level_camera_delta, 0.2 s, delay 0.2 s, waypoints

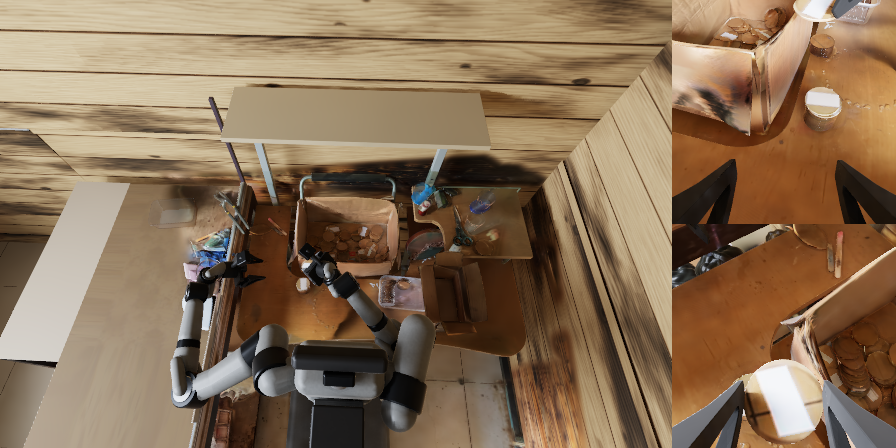R -103 1147 469, -59 69 43, 59 -1 81, 48. L -276 1174 463, 84 50 20, 23 0 -97, 62. Camera 1373, -1 88 48, 100 1 0

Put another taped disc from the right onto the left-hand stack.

R477589470499499499496 L500501499500500499501
